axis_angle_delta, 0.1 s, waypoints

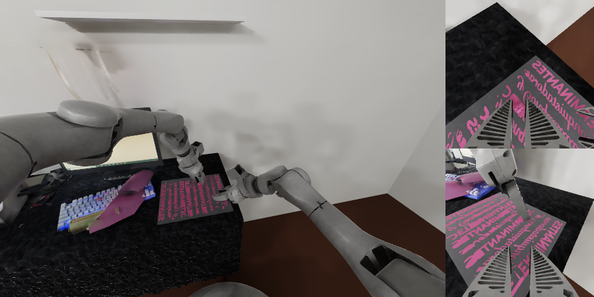R 478 48 19, 46 61 -64, 80 -60 0, 39. L 564 139 19, 33 -17 -93, -47 -89 0, 24. Base. Camera -118 24 608, 86 0 -51, 0 -100 0

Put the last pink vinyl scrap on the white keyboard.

right position: 0.0 0.0 0.0; rotation: -0.12 0.19 -0.97 0.1; gripper: 4.0
left position: 0.0 0.2 0.0; rotation: -0.02 0.70 -0.71 0.3; gripper: 1.6
base: 0.0 0.1 0.0
